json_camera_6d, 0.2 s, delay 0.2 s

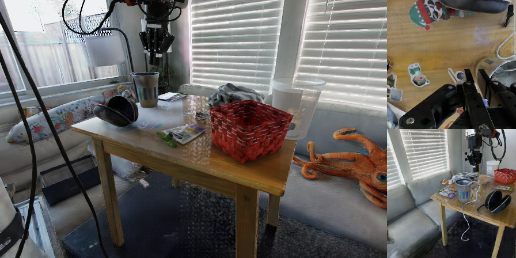R -128 -222 664, -13 94 30, -82 -28 49, 14. Camera 226, -2 -92 -39
{"arm": {"position": [-0.128, -0.222, 0.664], "rotation": [-0.550, 0.184, -0.814, -0.824, -0.276, 0.494], "gripper": 0.014}}

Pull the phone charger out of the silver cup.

{"arm": {"position": [-0.159, -0.251, 0.713], "rotation": [-0.705, 0.047, -0.707, -0.688, -0.286, 0.667], "gripper": 0.015}}
